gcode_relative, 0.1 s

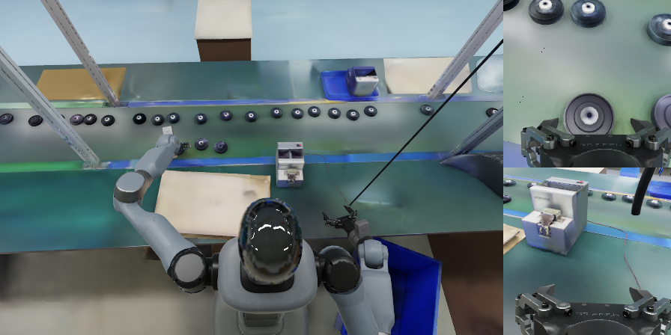R 303 -335 108, 79 21 -58, 27 -96 1, 103. L 713 421 14, 48 9 -87, 20 -98 1, 103. Camera -126 36 1298, 48 -1 -88, -3 -100 -1

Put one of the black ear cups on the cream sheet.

T2 G91 G1 X0.7 Y-0.8 Z-0.4 A0.0 B0.1 C-0.3 S64.0
